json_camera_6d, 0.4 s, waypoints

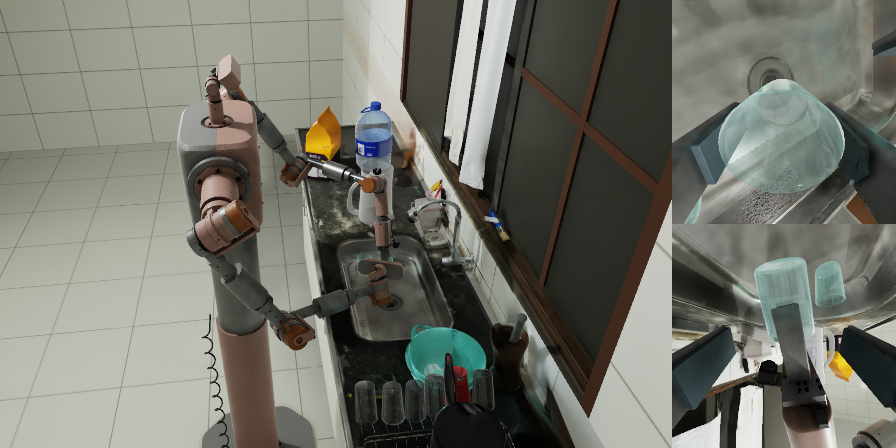R 171 141 2062, 17 -4 98, -97 -15 17, 78. L 180 145 2124, 8 99 10, -19 11 -98, 55. Camera 1445, 0 -83 -56
{"right": {"position": [0.171, 0.141, 2.062], "rotation": [-0.139, 0.988, 0.070, -0.975, -0.149, 0.166], "gripper": 0.078}, "left": {"position": [0.180, 0.145, 2.124], "rotation": [0.979, -0.061, -0.194, -0.187, 0.109, -0.976], "gripper": 0.055}}

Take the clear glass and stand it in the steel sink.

{"right": {"position": [0.215, 0.184, 1.910], "rotation": [-0.127, 0.941, -0.312, -0.981, -0.074, 0.177], "gripper": 0.078}, "left": {"position": [0.180, 0.145, 2.124], "rotation": [0.979, -0.061, -0.196, -0.188, 0.110, -0.976], "gripper": 0.050}}
